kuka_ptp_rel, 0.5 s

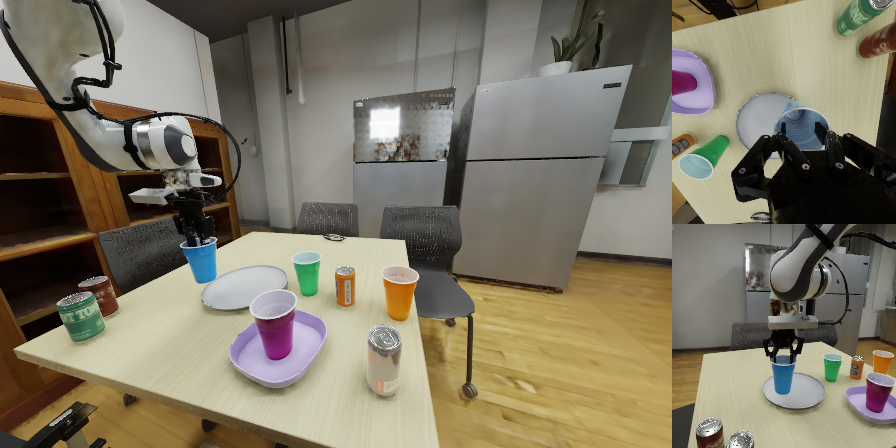R joints 12 28 10 -112 -10 139 37, 574 231 170, 1 -2 -100, 18 98 -2, 54. Camera 101 -292 388, 94 22 -27, 22 -97 -3

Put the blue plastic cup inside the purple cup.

PTP_REL {A1 -4.92, A2 -9.09, A3 -0.71, A4 -9.66, A5 2.86, A6 0.94, A7 -7.21}
